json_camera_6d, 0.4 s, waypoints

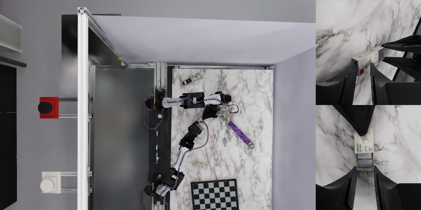R 273 145 1962, 51 -50 70, 73 69 -4, 28. L 328 89 1961, -9 81 58, -45 48 -75, 22. Camera 1995, -3 0 -100
{"right": {"position": [0.273, 0.145, 1.962], "rotation": [0.464, -0.527, -0.712, 0.726, 0.687, -0.035], "gripper": 0.028}, "left": {"position": [0.328, 0.089, 1.961], "rotation": [0.886, 0.331, -0.325, -0.455, 0.481, -0.749], "gripper": 0.022}}

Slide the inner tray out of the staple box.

{"right": {"position": [0.263, 0.155, 1.964], "rotation": [0.467, -0.539, -0.701, 0.733, 0.680, -0.034], "gripper": 0.024}, "left": {"position": [0.328, 0.089, 1.961], "rotation": [0.886, 0.331, -0.325, -0.455, 0.481, -0.749], "gripper": 0.022}}
